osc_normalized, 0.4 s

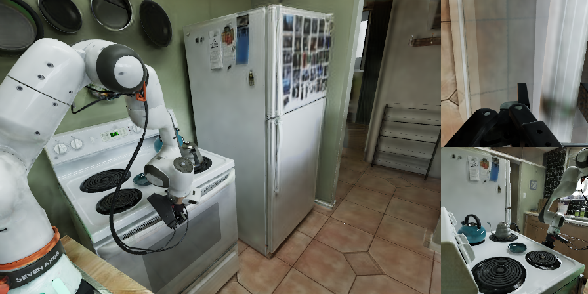R 446 17 -89, 10 41 -91, 22 88 42, 46. Camera -77 -600 545, 78 51 -37, 52 -85 -8

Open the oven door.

[-0.004, 0.001, -0.003, 0.000, 0.000, 0.000, -0.05]
